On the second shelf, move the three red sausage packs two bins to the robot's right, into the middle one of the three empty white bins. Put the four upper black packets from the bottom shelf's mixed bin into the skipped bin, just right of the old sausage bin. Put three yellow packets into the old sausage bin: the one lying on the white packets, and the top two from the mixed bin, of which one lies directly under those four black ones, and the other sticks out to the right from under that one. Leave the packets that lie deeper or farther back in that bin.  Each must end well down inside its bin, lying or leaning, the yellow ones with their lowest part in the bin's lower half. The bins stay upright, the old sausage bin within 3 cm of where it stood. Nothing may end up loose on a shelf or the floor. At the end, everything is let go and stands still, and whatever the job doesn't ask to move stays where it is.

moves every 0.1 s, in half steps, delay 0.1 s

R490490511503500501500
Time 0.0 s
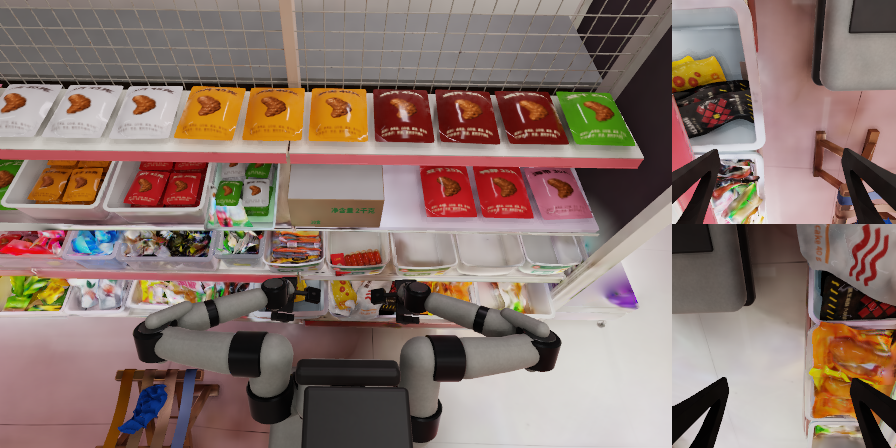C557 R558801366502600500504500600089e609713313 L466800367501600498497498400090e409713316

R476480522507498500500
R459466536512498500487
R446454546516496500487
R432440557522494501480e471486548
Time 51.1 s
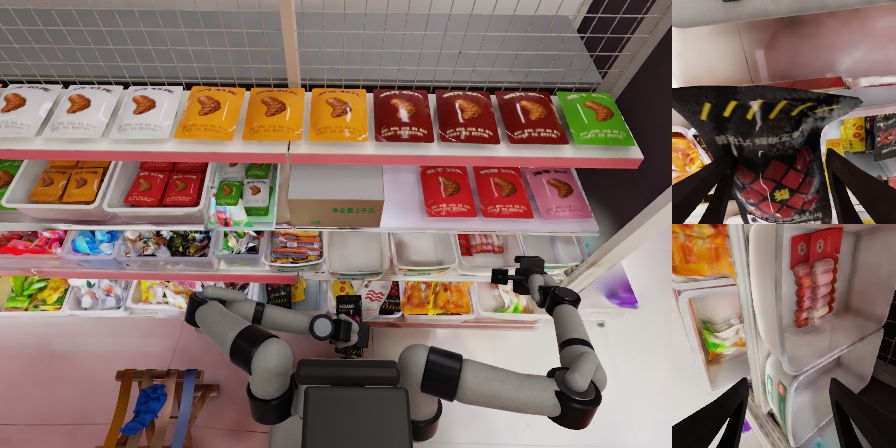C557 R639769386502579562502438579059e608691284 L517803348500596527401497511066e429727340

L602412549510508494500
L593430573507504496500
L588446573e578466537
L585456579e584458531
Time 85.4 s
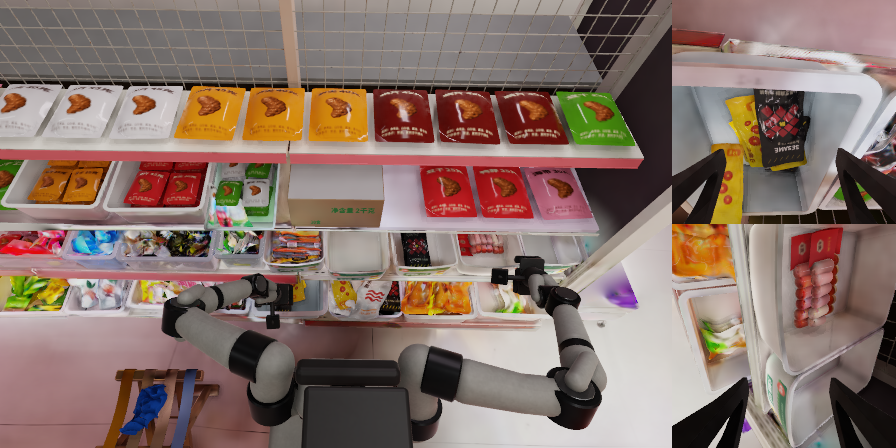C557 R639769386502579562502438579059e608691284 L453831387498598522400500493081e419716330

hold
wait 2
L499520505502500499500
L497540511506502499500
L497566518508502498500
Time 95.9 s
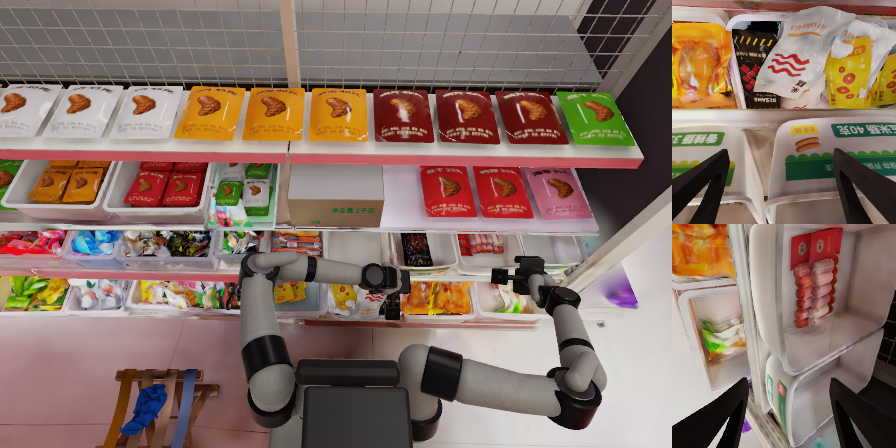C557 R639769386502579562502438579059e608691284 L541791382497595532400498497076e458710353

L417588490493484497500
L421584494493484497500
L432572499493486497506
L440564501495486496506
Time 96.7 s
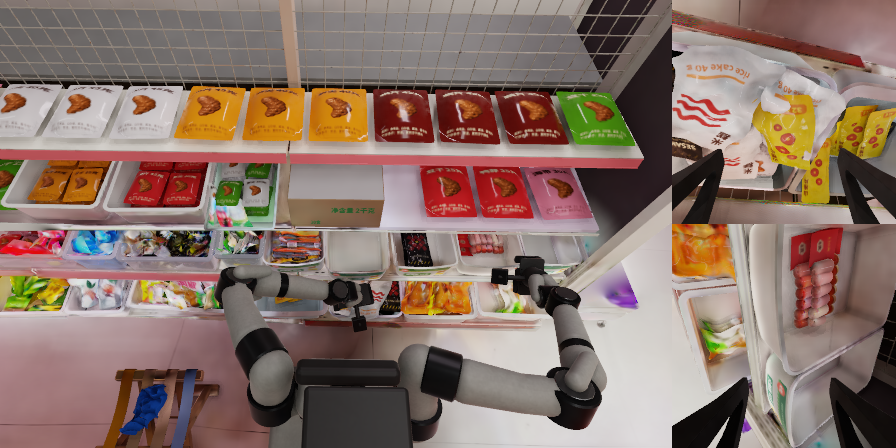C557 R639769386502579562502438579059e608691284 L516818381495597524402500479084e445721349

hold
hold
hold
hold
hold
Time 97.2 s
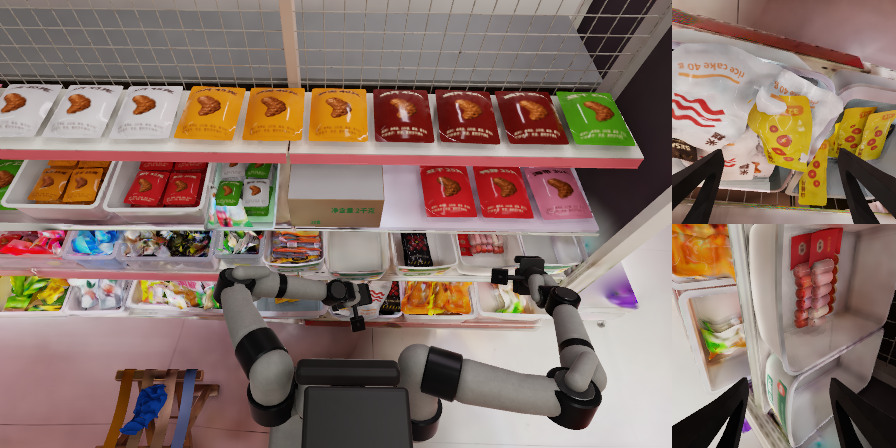C557 R639769386502579562502438579059e608691284 L516819381495597524402500479084e444721349

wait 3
L498514508509502504500
L496526516518504506500
L497540523523508507500
L499546533530510507500
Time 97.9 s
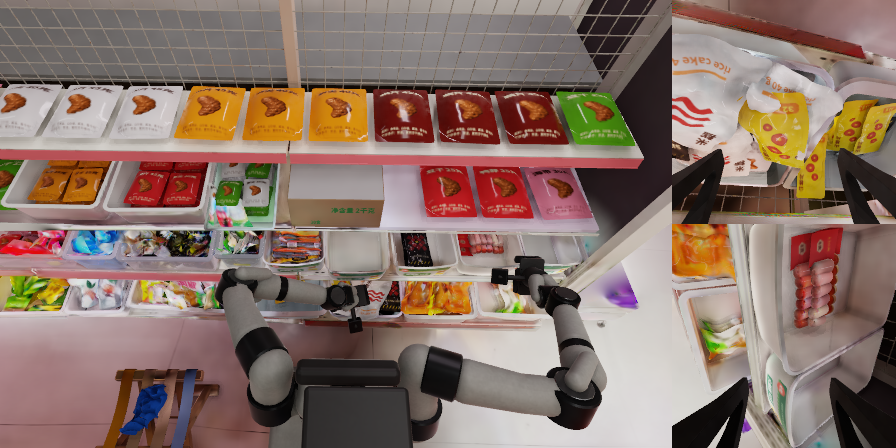C557 R639769386502579562502438579059e608691284 L514823384492594532402499480084e446723350

L498548539530508507500
L501546537525506506500
L505536535521504504500
L503532528515504502500
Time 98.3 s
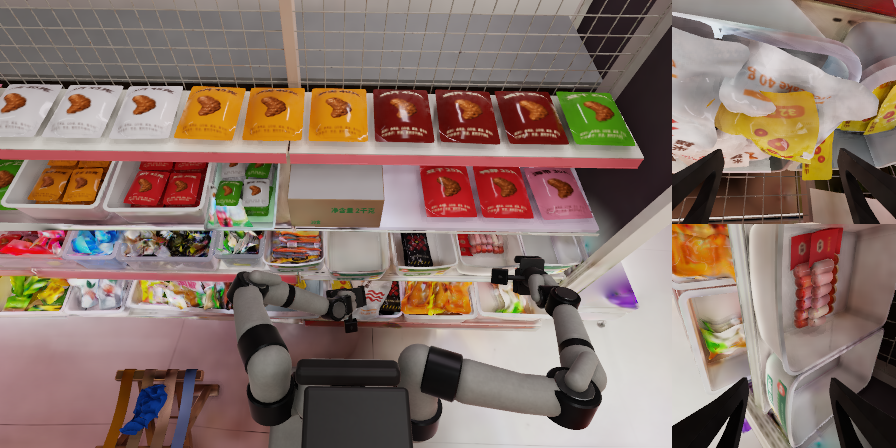C557 R639769386502579562502438579059e608691284 L512832392489585551401497484084e451730351

L503528521510502501500
L502522520507500500500
L505518516505500501500
L504518514505500501500
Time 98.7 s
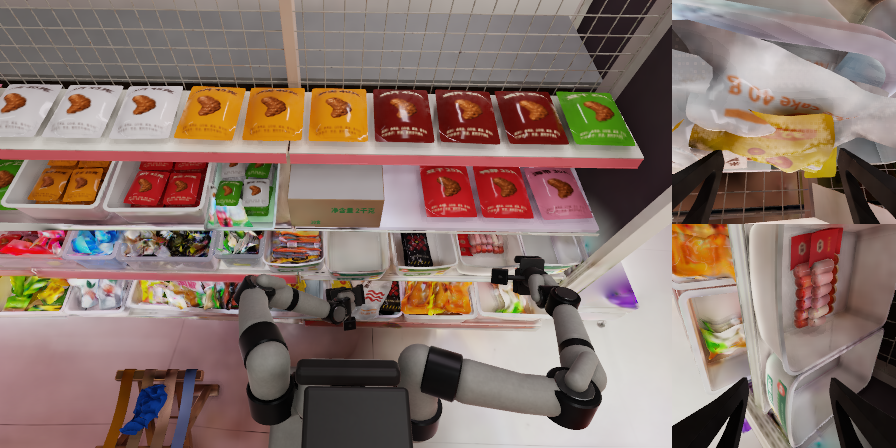C557 R639769386502579562502438579059e608691284 L511837397488581558401497484084e454735351

L504510507
L504502500
L504498500500502500495
L504498502500502500495
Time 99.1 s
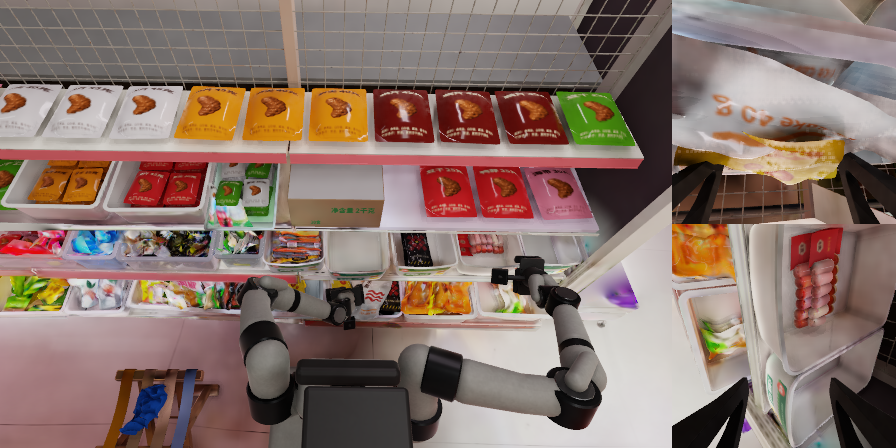C557 R639769386502579562502438579059e608691284 L511839398488580559401497484083e455737351

L504500500500502500490
L504498500500500500490
L504498500500500500490
L503500501500500500490
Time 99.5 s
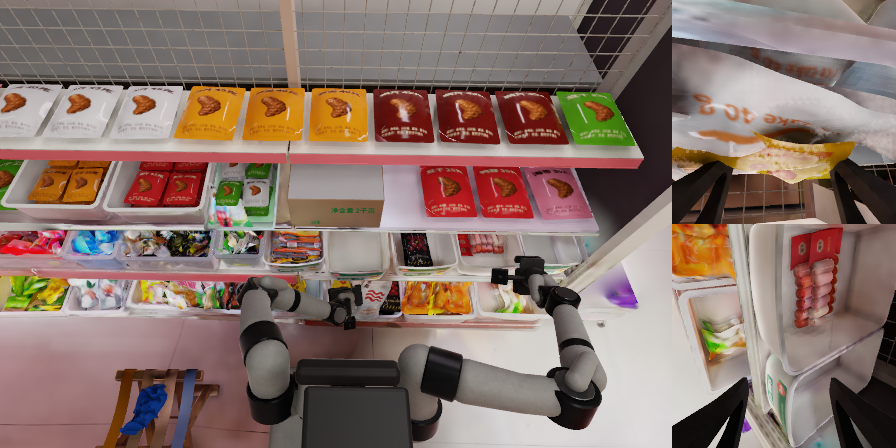C557 R639769386502579562502438579059e608691284 L511839398488580559401497484068e455737351

L503500501500500500490
L500500500500500500490
L498500501500500500490
L498500501500500500490
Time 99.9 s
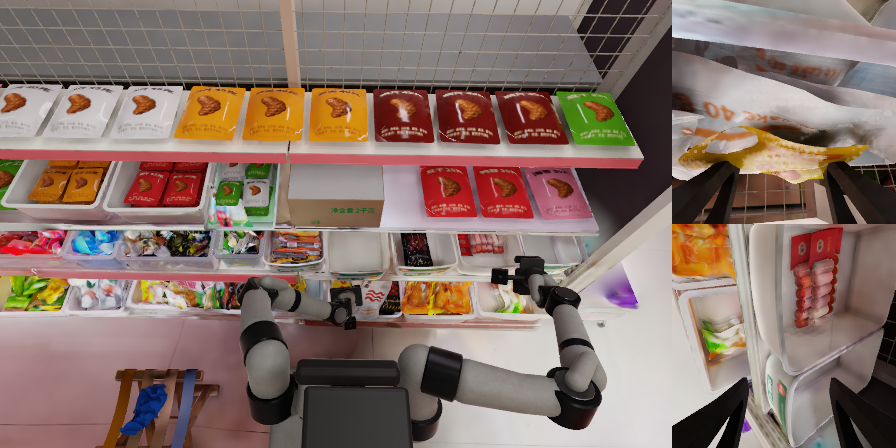C557 R639769386502579562502438579059e608691284 L512839398488580559401497485059e455737351

L498500501500500500495
L500488496500500500495
L498478489500500500495
L499470487500500500505
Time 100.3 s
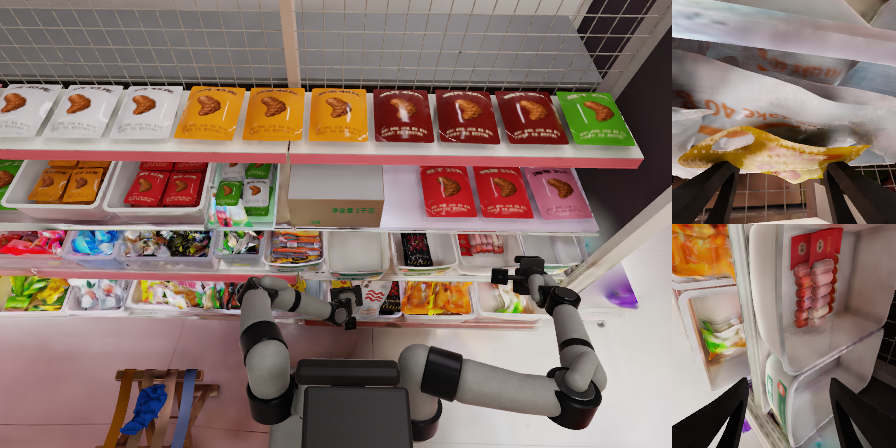C557 R639769386502579562502438579059e608691284 L512838397489580559401497485059e455737351

L492470491
L491482496
L491494501
L493500500
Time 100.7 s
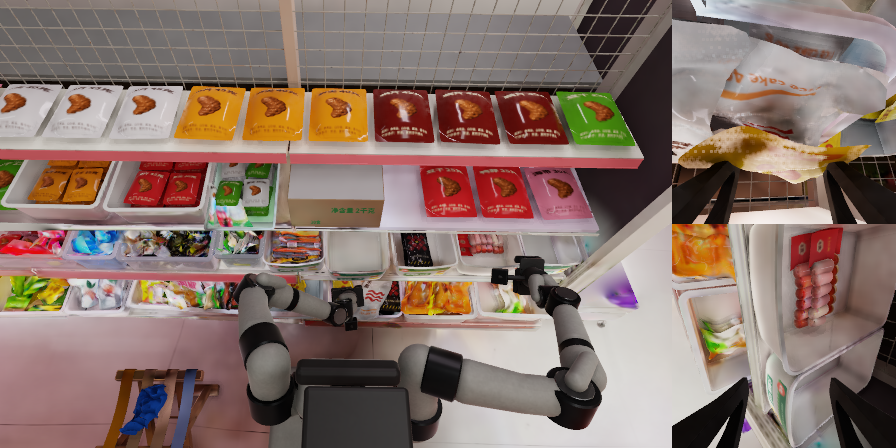C557 R639769386502579562502438579059e608691284 L513833396490580560401498486059e454733351

L493500500
L495500499
L495500499
L495500499
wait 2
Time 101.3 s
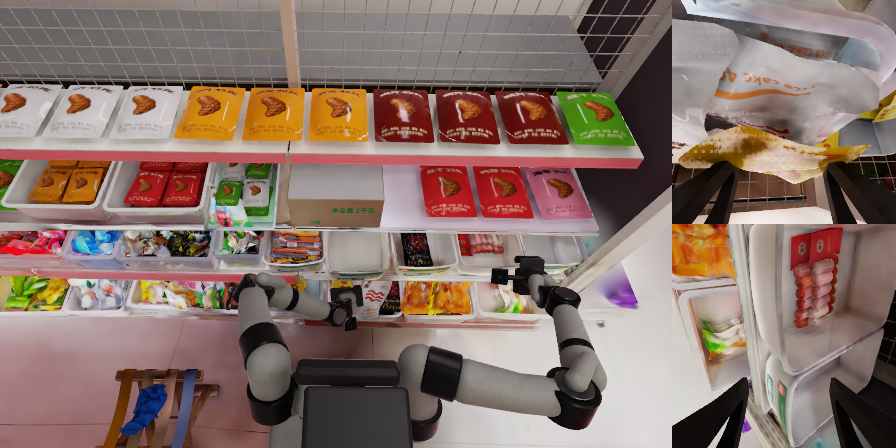C557 R639769386502579562502438579059e608691284 L512833396489580560401497485059e453733351

hold
hold
L503494482497502499500
L506486464493504500500
L511472437488508500500
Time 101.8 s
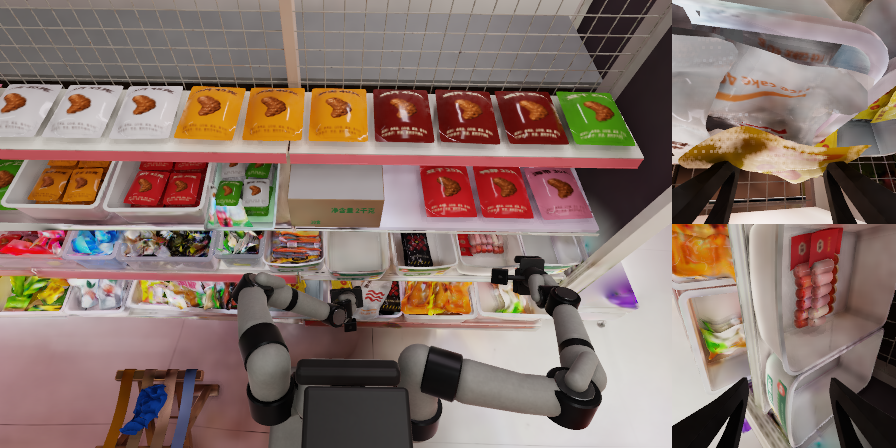C557 R639769386502579562502438579059e608691284 L512833393490581558401497486059e453731351

L512462427487510501500
L514448415487512501500
L514438410487514501500
L514420419493514500500
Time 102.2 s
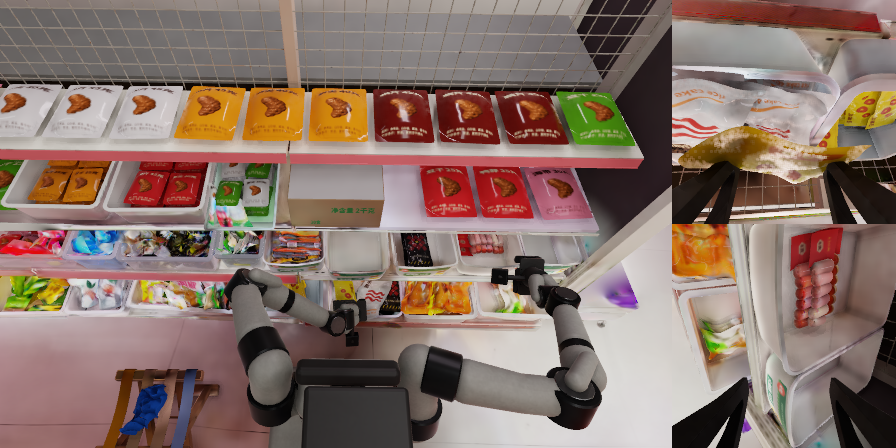C557 R639769386502579562502438579059e608691284 L515824376494586551400496494059e450723350

L513408436500514500500
L513394460507512500500
L516382472513512499500
L515384491517512497500
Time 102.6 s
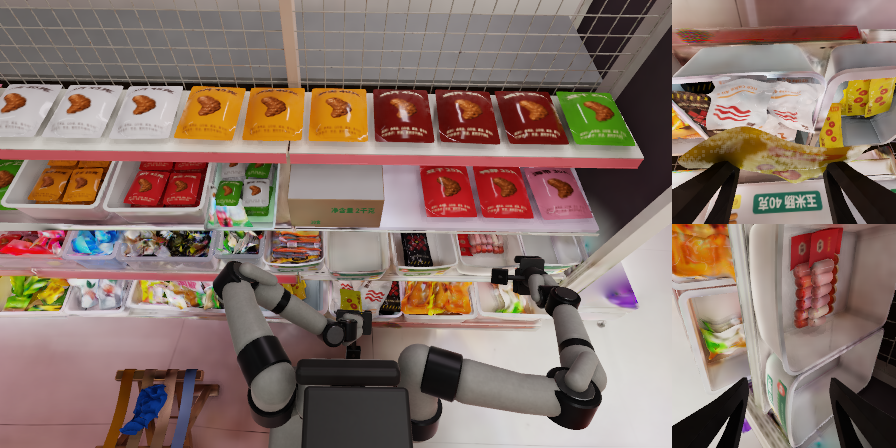C557 R639769386502579562502438579059e608691284 L518806362498587550400496503059e447710347

L519390508519510496500
L514410527518506499500
L512426535515504498500
L510444552510504497500
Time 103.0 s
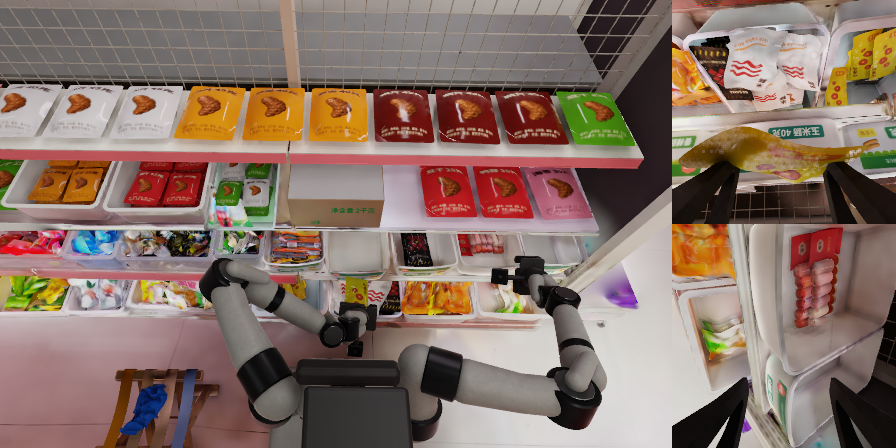C557 R639769386502579562502438579059e608691284 L521786363502581559400497508059e444696342

L507456566505502497500
L507470596502498496500
L506480618498498497500
L505494628492498495500
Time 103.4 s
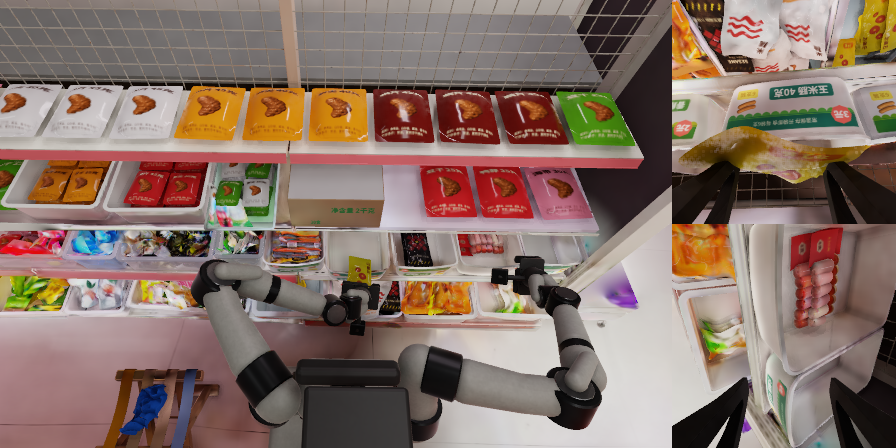C557 R639769386502579562502438579059e608691284 L523777378504579561400498510059e442693339

L502508623487498494500
L501522607488500496500
L510528590490502495500
L512542563491500496500
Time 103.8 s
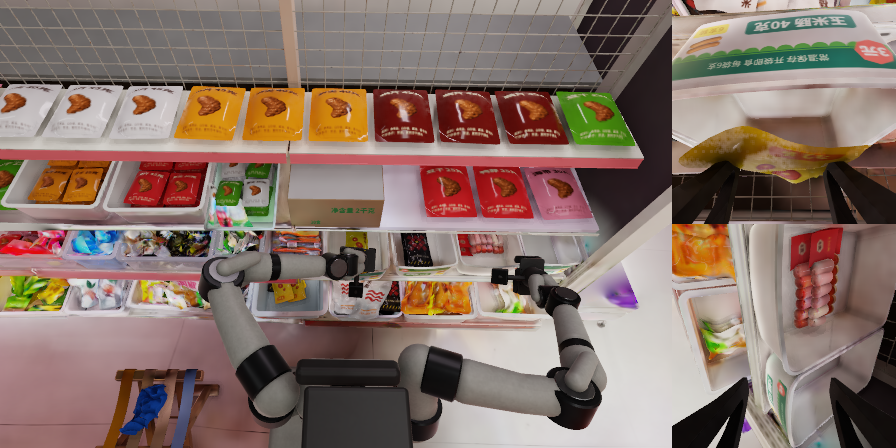C557 R639769386502579562502438579059e608691284 L521778404505582557400501507059e443698343

L513548548491500496500
L514562527490502499500
L516570516490500499500
L514570503490498499500
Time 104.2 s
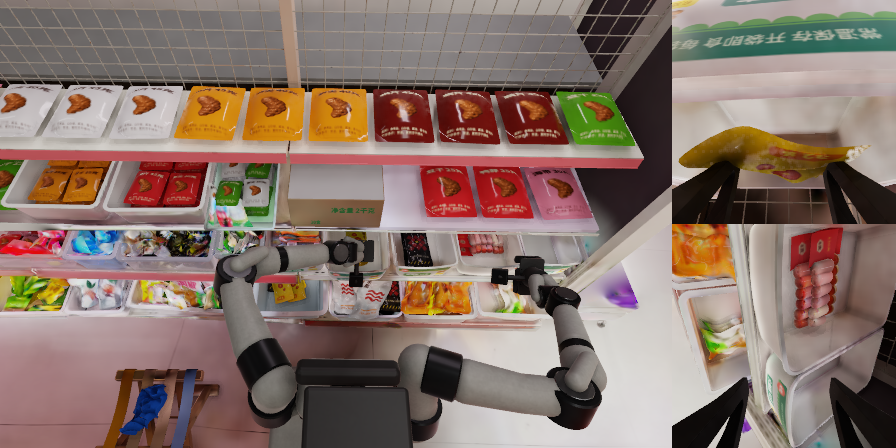C557 R639769386502579562502438579059e608691284 L522789413504586551400502505059e448706349

L513568494488498500500
L513552494488498500500
L509542495488498500500
L508522498495500499516
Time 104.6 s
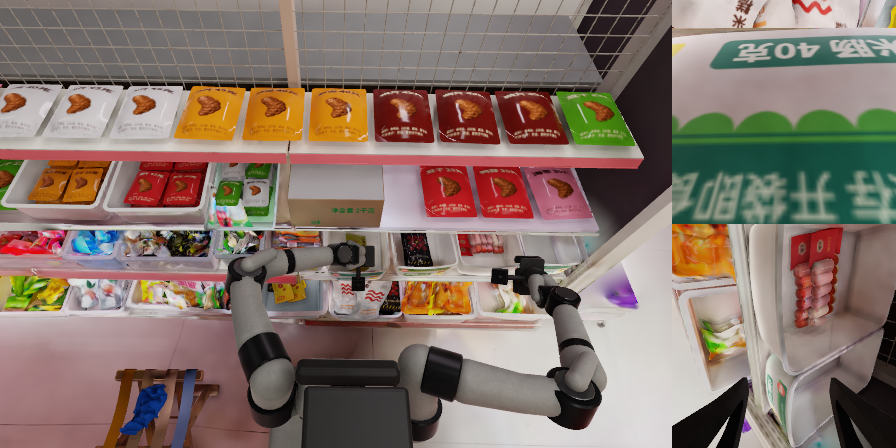C557 R639769386502579562502438579059e608691284 L523801413502590544400502502059e452713352

L507506500499500498516
L507498500499500498511
L507498500
L505498501
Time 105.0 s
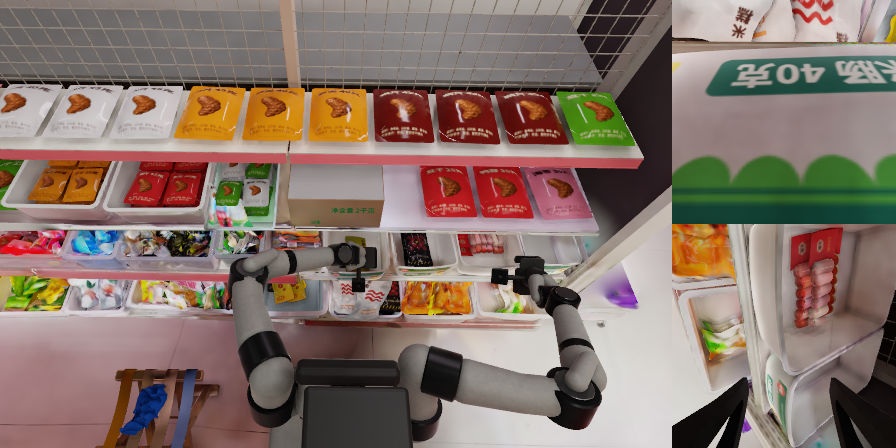C557 R639769386502579562502438579059e608691284 L523803412502590543400502501074e453715352

L505500501
hold
hold
hold
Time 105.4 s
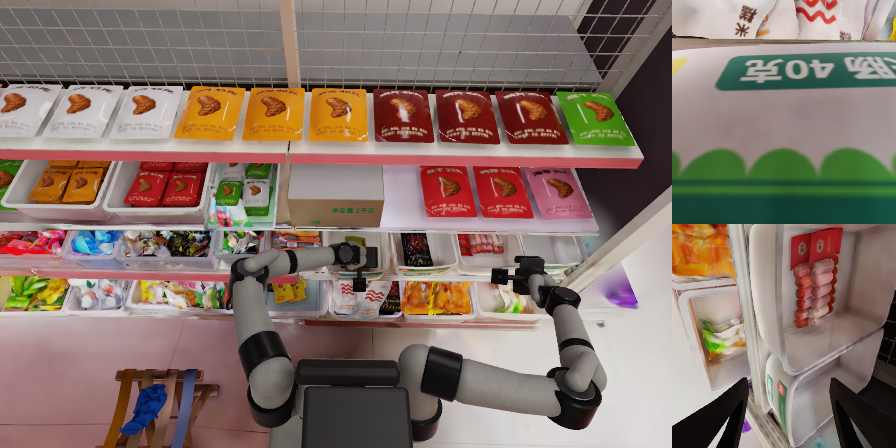C557 R639769386502579562502438579059e608691284 L524803413503591542400502501074e453715352

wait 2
L498484501504500500500
L498470501509500499500
L499458498512500500500
L493454500513500502500
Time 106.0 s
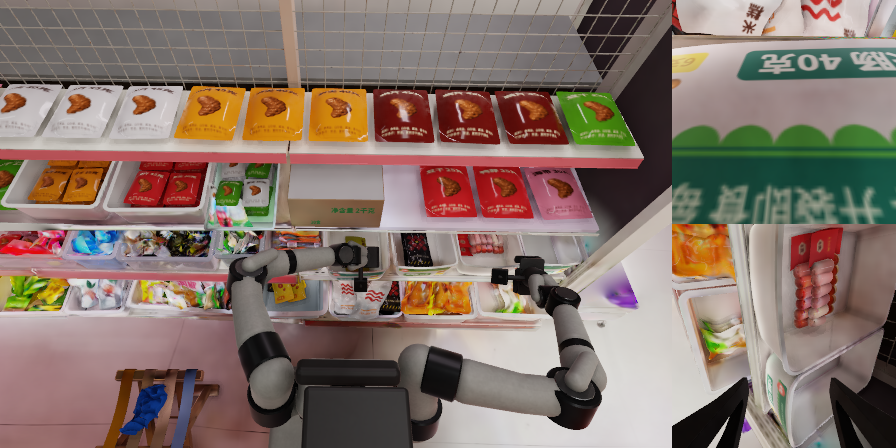C557 R639769386502579562502438579059e608691284 L525799412504589545400504502074e452713352

L490450483505502504500
L488444472
L483440464497498502500
L479442457494496501500
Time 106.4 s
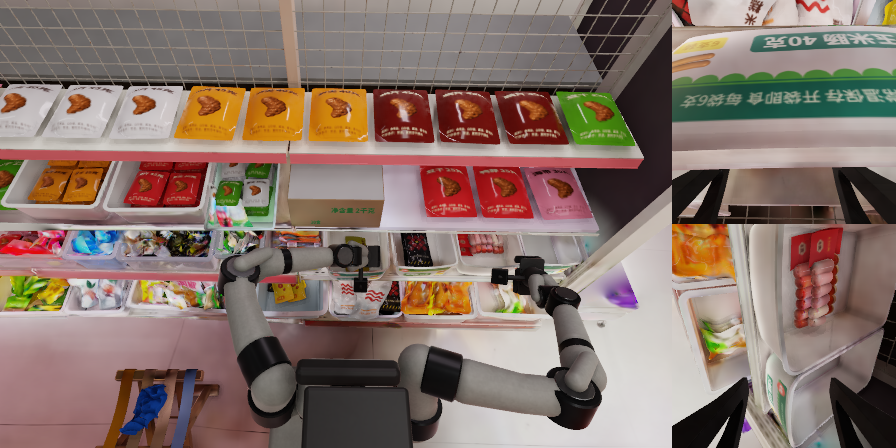C557 R639769386502579562502438579059e608691284 L524789407503588546400502503074e448706349

L460446449494488494500
L443452441496482486500
L427474444498474480495
L420494445497470476495
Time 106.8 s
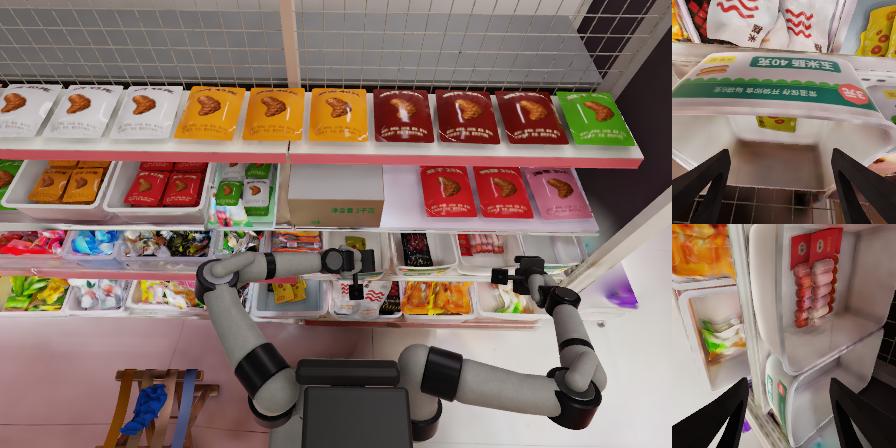C557 R639769386502579562502438579059e608691284 L517779396505590543401508494073e438698341

L420518445496466470490
L419534446498462466492
L421550459499460468490
L430554472499462471493
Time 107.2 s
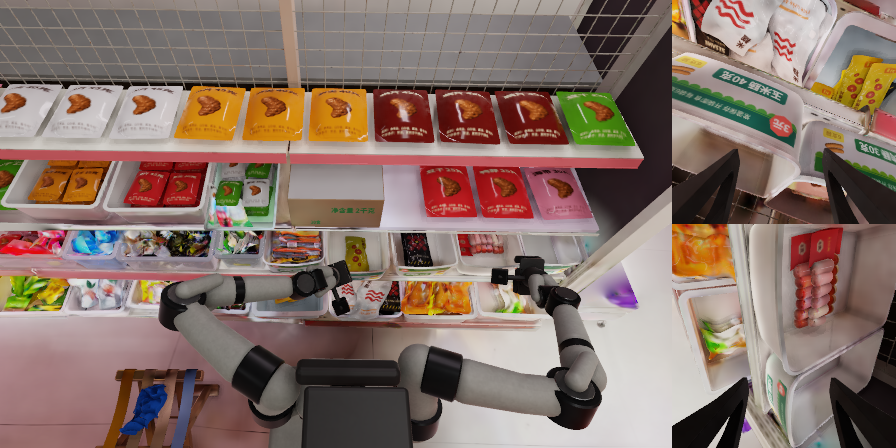C557 R639769386502579562502438579059e608691284 L502784385514589544409529470059e424698328

L434560491503460470492
L430570496503458470500
L430580496504456472500
L428582501505454474500
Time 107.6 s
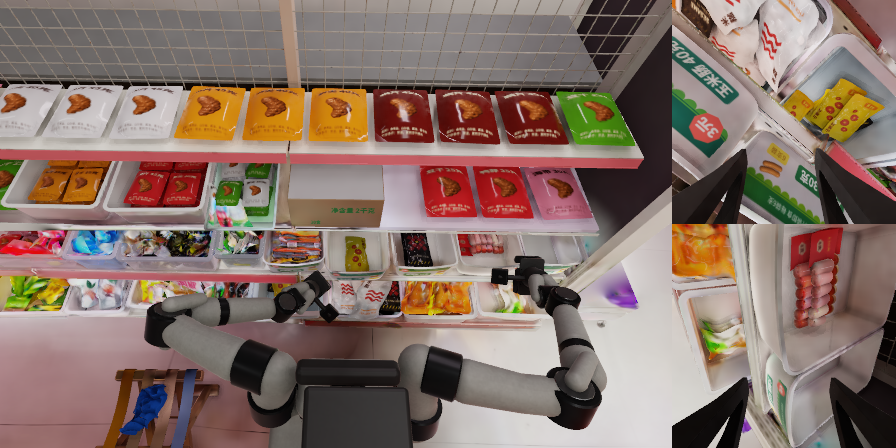C557 R639769386502579562502438579059e608691284 L489795384521584551429549448050e416706322

L426586498503452475500
L426584500504452476500
L427580502508452479495
L426584498506452480495
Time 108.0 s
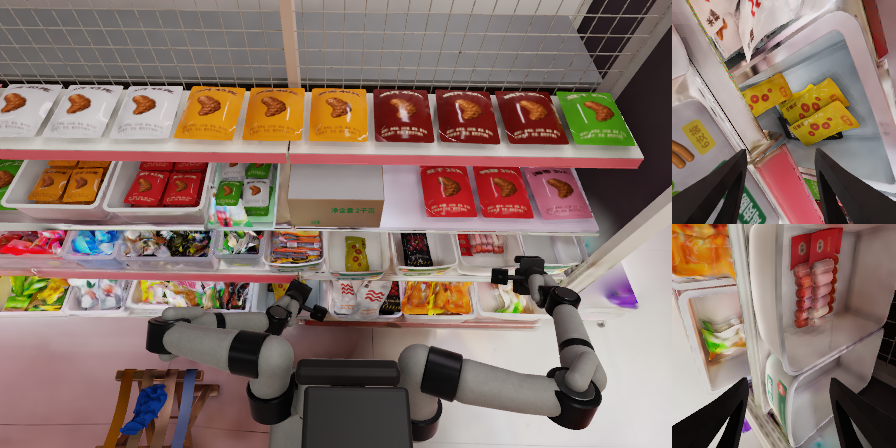C557 R639769386502579562502438579059e608691284 L477809385518578560456561434050e413717320

L437578496506456482500
L442570497508460486500
L454556497505468490500
L463548497505472492500
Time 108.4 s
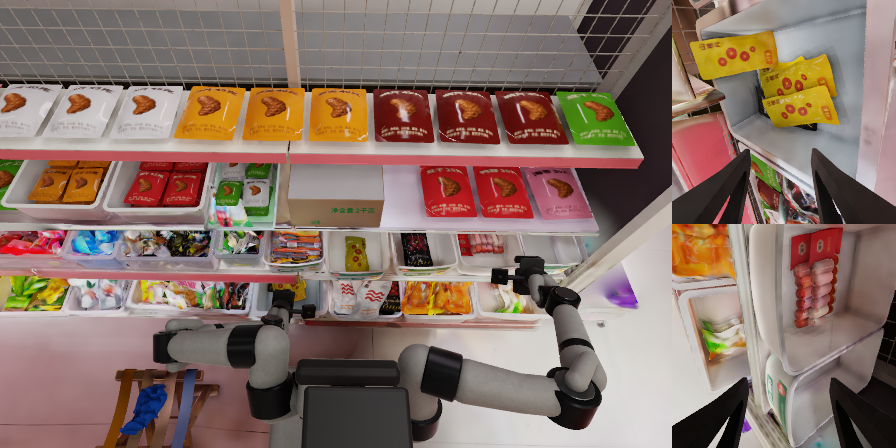C557 R639769386502579562502438579059e608691284 L462825387506572569490570429044e411733318

L483526499504484495500e497538483
L496510498e496520486
L502502492
L495500496
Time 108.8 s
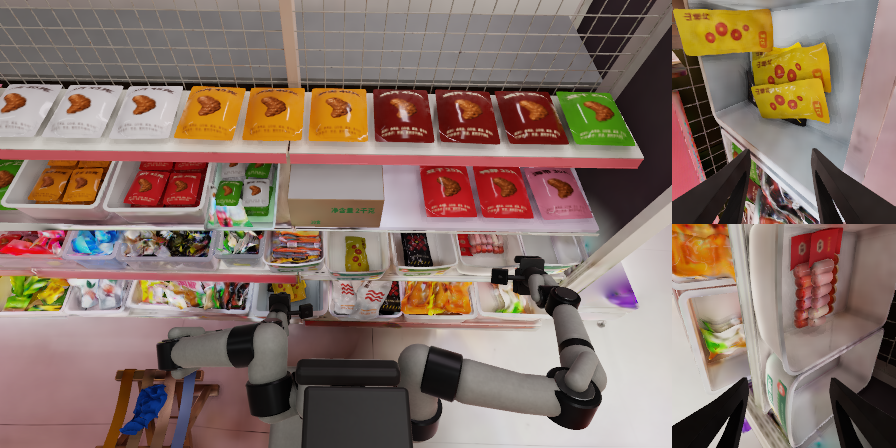C557 R639769386502579562502438579059e608691284 L459830387502570571500571430044e411740316

L497498499
hold
hold
hold
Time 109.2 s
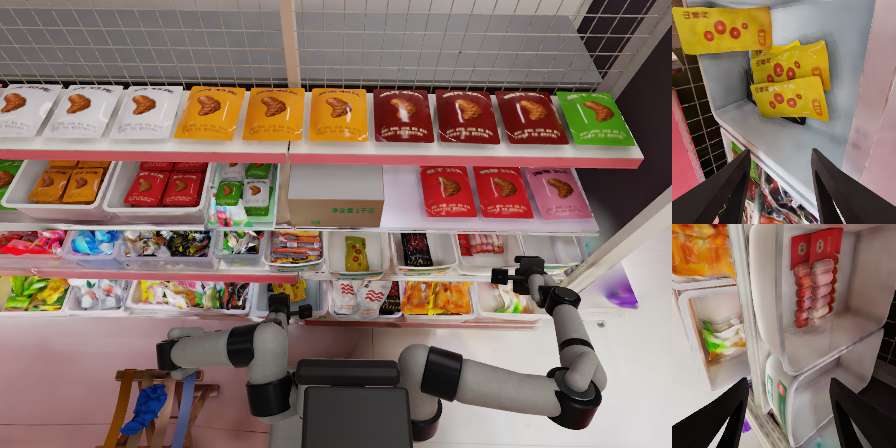C557 R639769386502579562502438579059e608691284 L459830387502570571500571430044e411740316

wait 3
L493514511
L485528525503500501500
L473548549507500503500
L476560557505498501500e519564500
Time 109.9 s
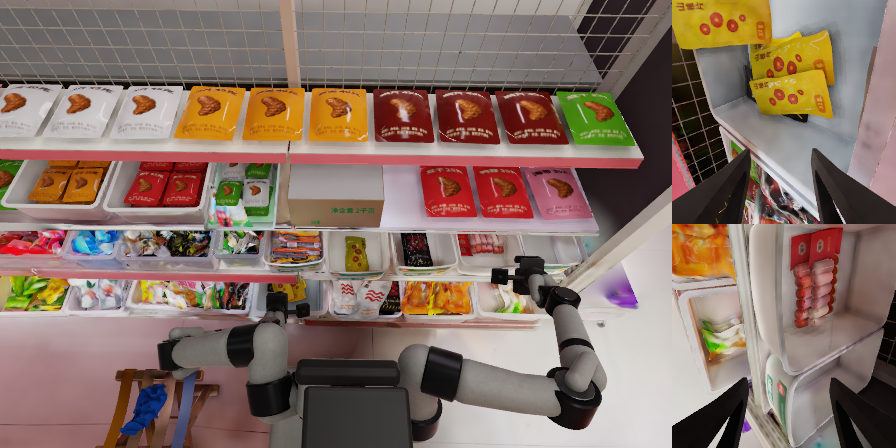C557 R639769386502579562502438579059e608691284 L455834391500569572498572431044e412743317

L483560557e521570499
L488560547501496497500
L496552540499494498506
L499538545499494498506
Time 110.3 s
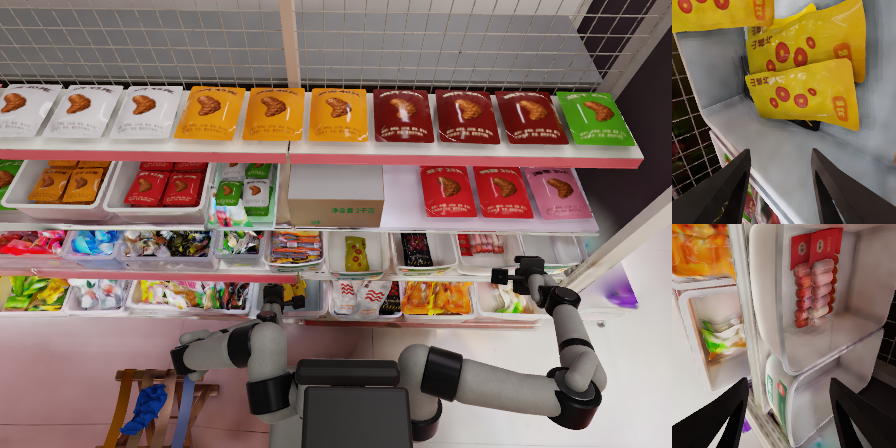C557 R639769386502579562502438579059e608691284 L450845402497568573499573432045e416754318

L503524552502490496506
L500518554506484494500e534550505
L496516547511476491507e535558495
L494522529512468488506
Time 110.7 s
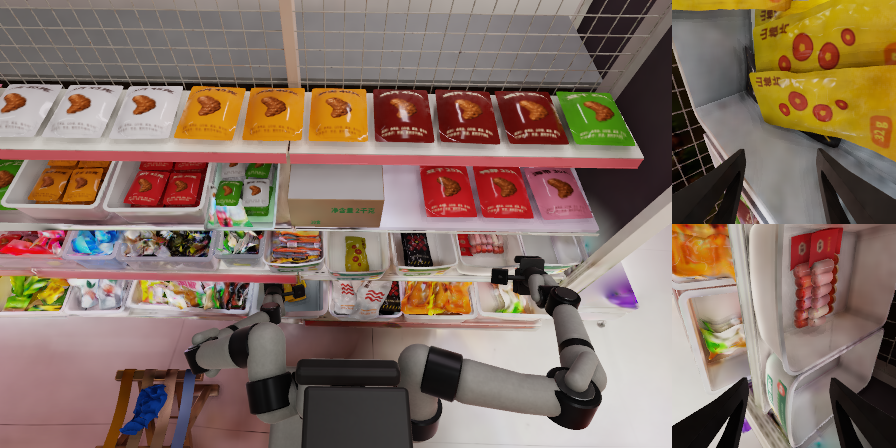C557 R639769386502579562502438579059e608691284 L448848413492565575507576435053e422762320

L494520513514460485510
L493508509515454479508
L496504500513452476511e546568463
L497506490510452473507e549570454
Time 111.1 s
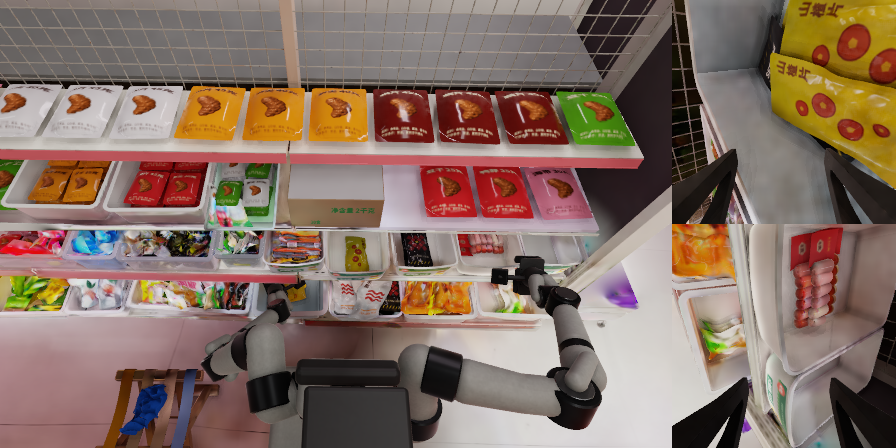C557 R638769386502579562502438579059e608691284 L444850417476559577532580449065e430773318

L509514476506456468510
L516516472504458465507
L513514478501460462500
L516514484500464461500e561546466
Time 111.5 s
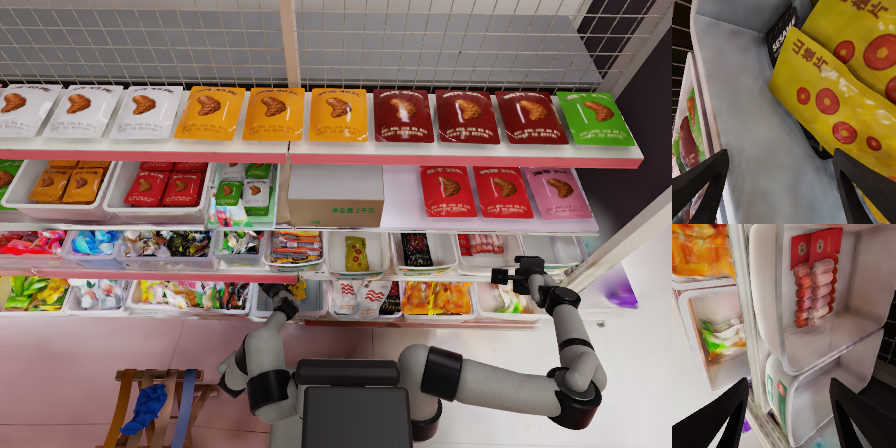C557 R638769386502579562502438579059e608691284 L444851413466562570562571467076e439784310

L520514486500468461500e567544464
L525522483499470459500
L527524486499474456500
L520520490500476458500
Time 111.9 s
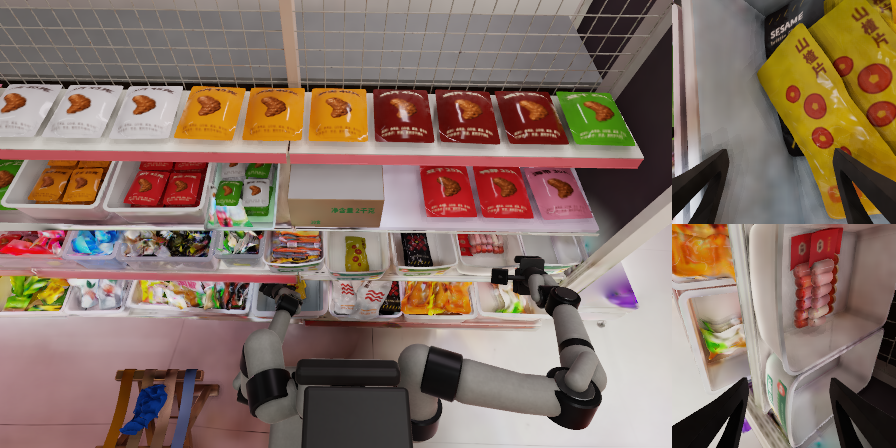C557 R638769386502579562502438579059e608691284 L446853411469571563584552483076e450791305

L517514497505476457500e564522482
L521514499506476456500e574522483
L520514498509472457500
L520514502512470458500
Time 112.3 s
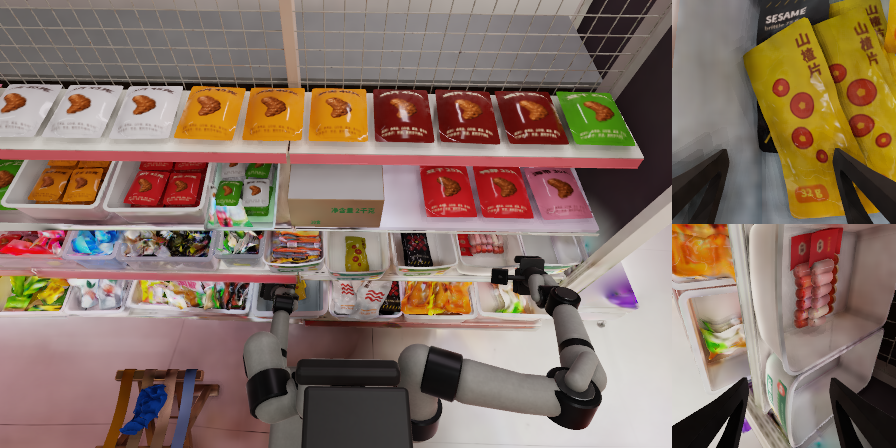C557 R638769386502579562502438579059e608691284 L449856411480577561597526500077e461795303

L514508508513466460500
L513506511511466461500
L511504507506480475500
L505504501502492492500e526498505
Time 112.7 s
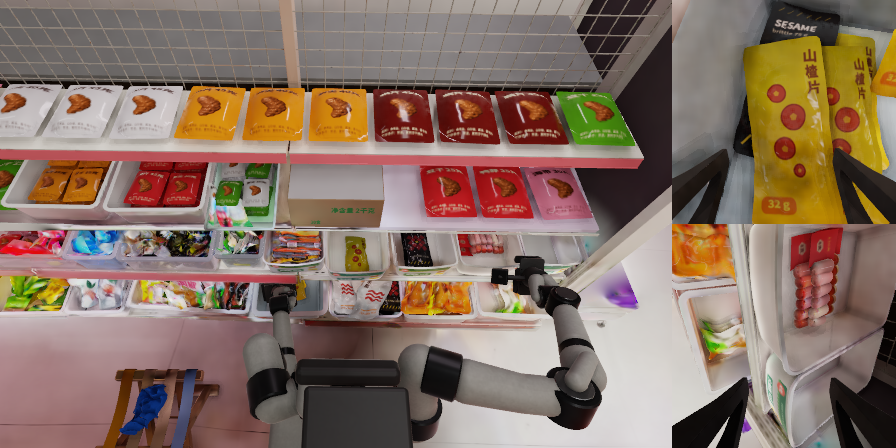C557 R638769386502579562502438579059e608691284 L451857413487576564598500521077e471796303

L503506498e517500501
L501504497
hold
hold
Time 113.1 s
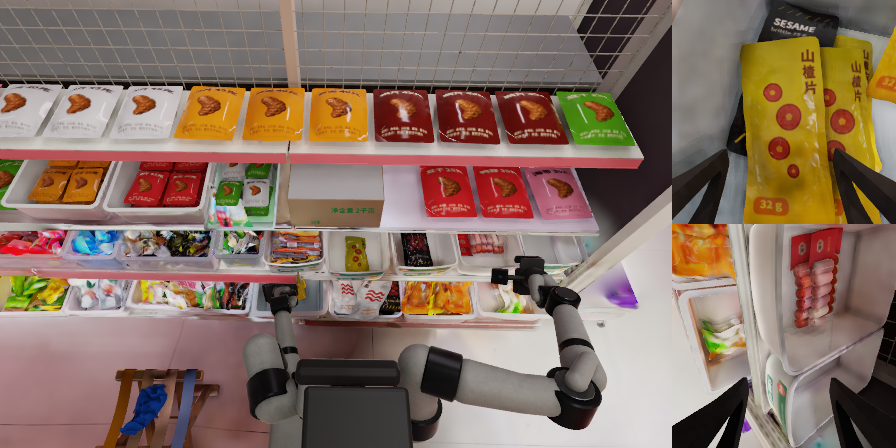C557 R638769386502579562502438579059e608691284 L452857413487576564597497523077e473795304

hold
hold
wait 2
L501510502499502494500
L504520502500502488500
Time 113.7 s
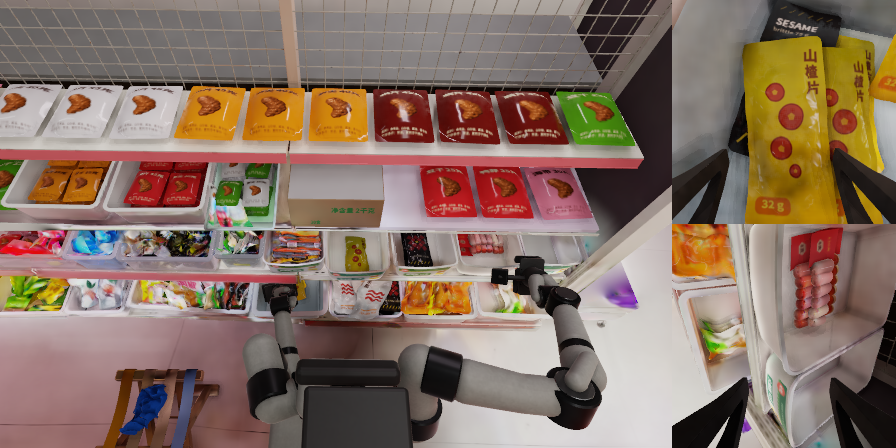C557 R638769386502579562502438579059e608691284 L451858412487576564597497523077e473795304

L505524504501502483500
L508520509503502482500
L506516510499502487500
L507516508497502490500
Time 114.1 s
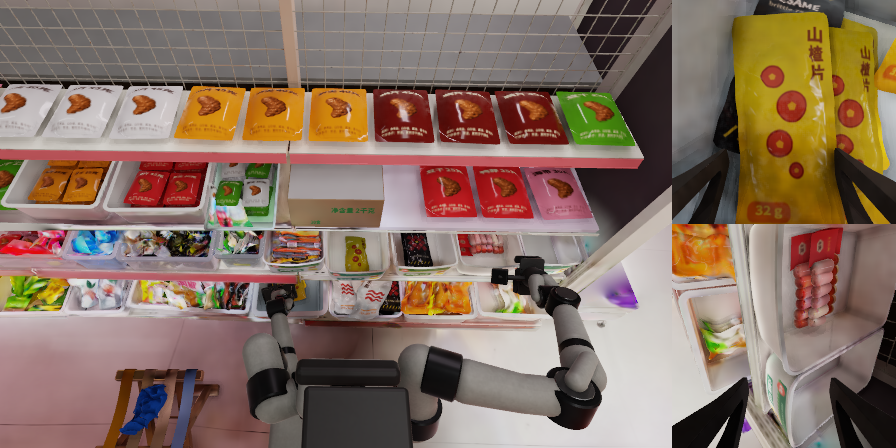C557 R638769386502579562502438579059e608691284 L452864412496577563597487522077e472795305

L502506511495502499500
L497500511493502504500
L500498507496502505500
hold
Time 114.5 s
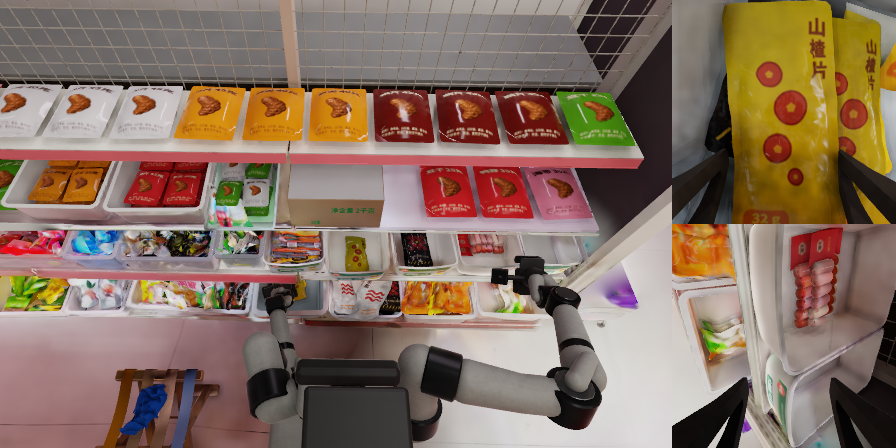C557 R638769386502579562502438579059e608691284 L452865413498579561597486522077e471794308

L500500500498502501495
L501500502498502501495
L503500501498500501490
L502500499498500501490
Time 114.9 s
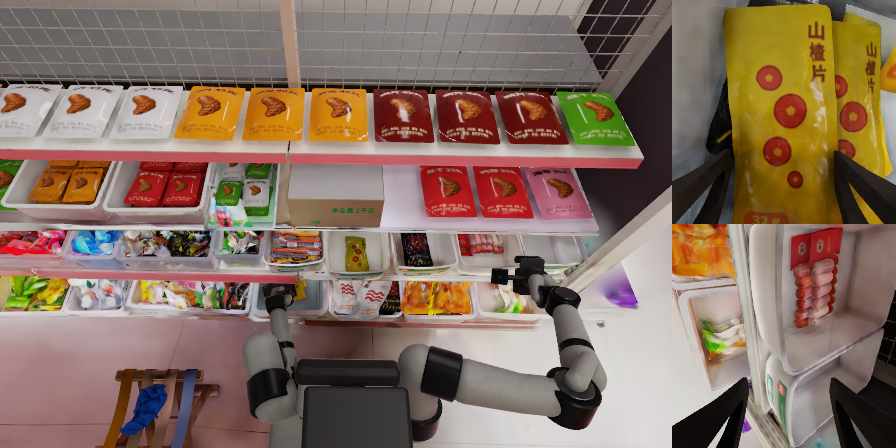C557 R638769386502579562502438579059e608691284 L452865414498579561597486522070e471794309

L499502498498500501490
L497500499498500501490
L497500499498500501490
L499500498500500500490
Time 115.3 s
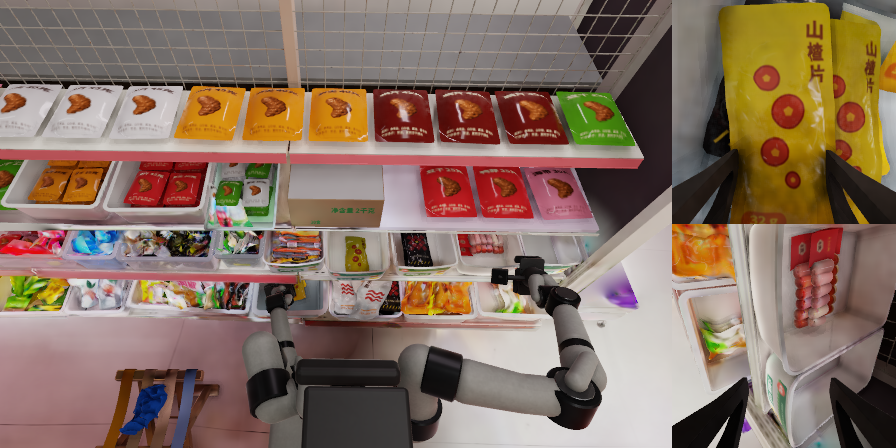C557 R638769386502579562502438579059e608691284 L453865414498580560597486521061e471794309

L499500498500500500495
L498498501501500502495
L499498503501500502495
L500490496500500500505
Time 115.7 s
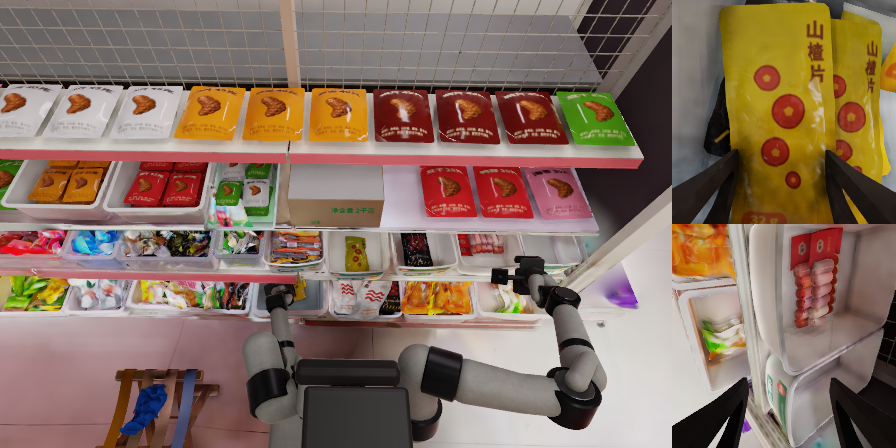C557 R638769386502579562502438579059e608691284 L453865414497580560597487522060e471794309

L499480491
L500476488
L503476486
L505488490
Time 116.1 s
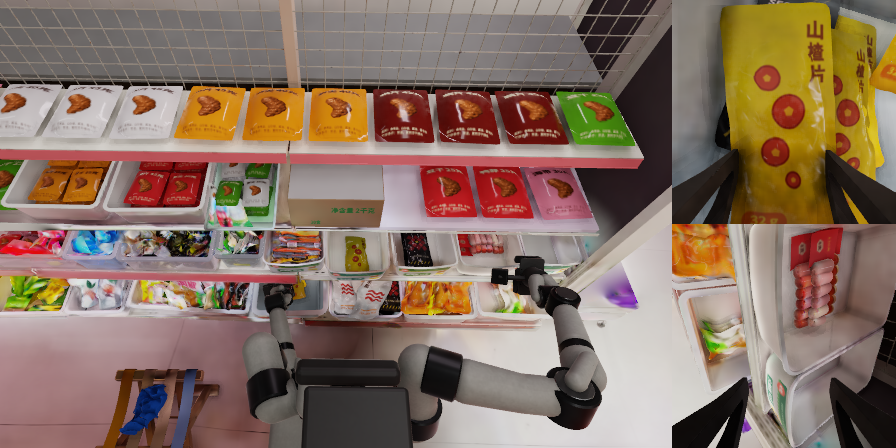C557 R638769386502579562502438579059e608691284 L452861412497580560597488522061e472795307

L504498495
L504500500
L504500500
L504500500
L507500500
L504500500
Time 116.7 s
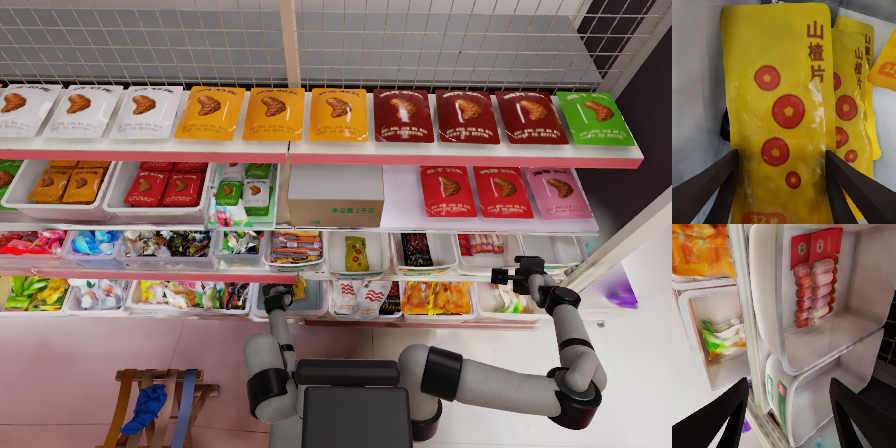C557 R638769386502579562502438579059e608691284 L452860411497580560597488522061e472795306

hold
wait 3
L498498501503514512500
L498498501504526526500
L495500499504534537500
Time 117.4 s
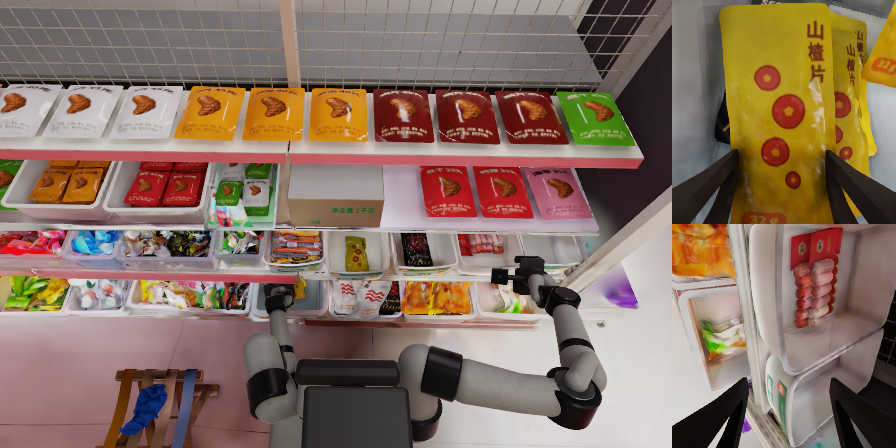C557 R638769386502579562502438579059e608691284 L453860411497579561598492516061e469795304

L488498500503538540500
L489496504503540540500
L486494508502538543500
L490490515502538543500
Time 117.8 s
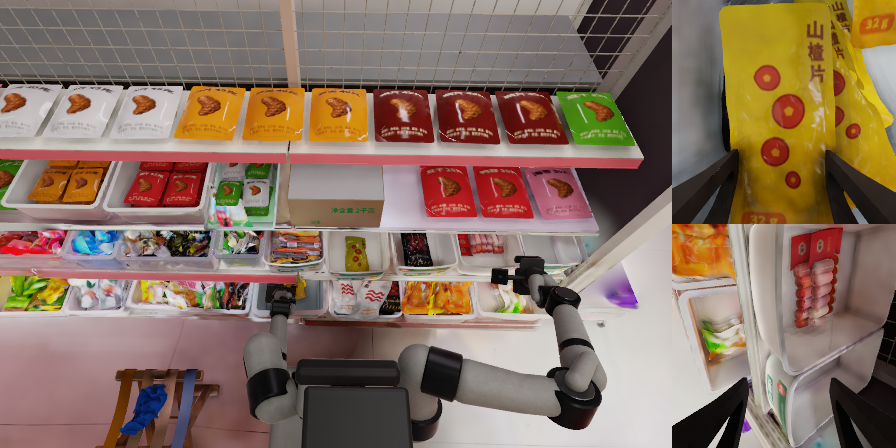C557 R638769386502579562502438579059e608691284 L453860411493577563598518489061e459795301

L491488517503538540500
L490490515503540540500
L490492515504540542500
L493490516506540541500
